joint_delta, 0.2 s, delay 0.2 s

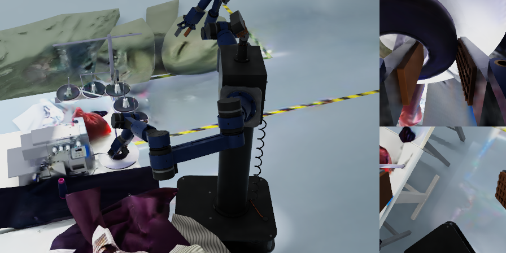R joints 98 -42 -148 -56 -145 -81, 246 -513 463, 56 -4 -83, -55 -76 -34, 75. L joints 7 47 -91 103 -38 -33, 534 123 144, 41 -38 -83, 62 78 -5, 26. Torso joints 0. Base. Camera 149 1747 1417, 2 -83 -56, -100 -2 0

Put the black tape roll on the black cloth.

L435459483414458549474 B500500500
